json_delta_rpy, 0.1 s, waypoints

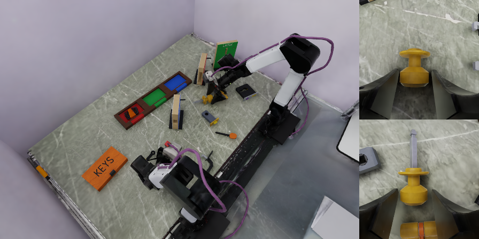R 312 -194 29, 38 67 -64, 88 -48 1, 56. L 222 175 19, 17 -87 -46, -98 -20 2, 55. Camera -47 446 939, 36 -41 -84, -75 -67 0

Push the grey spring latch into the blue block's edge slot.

{"right": {"position": {"x": -5.1, "y": -7.8, "z": 16.6}, "rotation": {"roll": 0.5, "pitch": 0.5, "yaw": 0.1}, "grip": 0.61}, "left": {"position": {"x": 0.0, "y": -0.9, "z": 0.4}, "rotation": {"roll": 0.0, "pitch": -0.3, "yaw": -0.5}}}
